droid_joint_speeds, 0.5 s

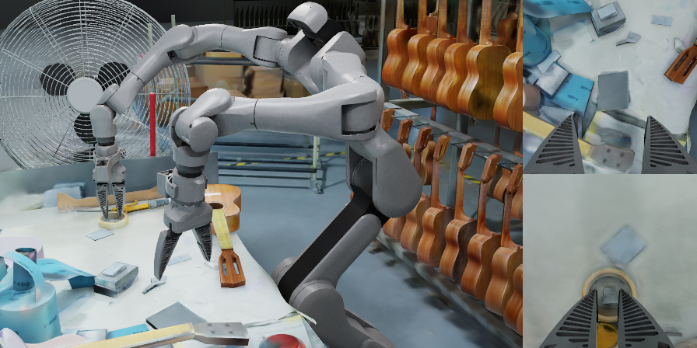R joints 52 -47 -140 -76 46 -27 47, 533 -387 37, -1 1 -100, 95 -32 -1, 35. L joints -37 80 90 -120 -21 58 -69, 464 311 188, 6 -16 -98, -94 -34 0, 118. Base. Camera 732 1522 853, -33 -88 -34, -94 35 0

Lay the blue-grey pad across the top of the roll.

[0.22, -0.10, -0.06, -0.43, -0.37, 0.13, 0.07, 0.71, 0.00, 0.00, 0.00, 0.00, 0.00, 0.00, 0.00, 0.01, 0.000, 0.000, 0.000]
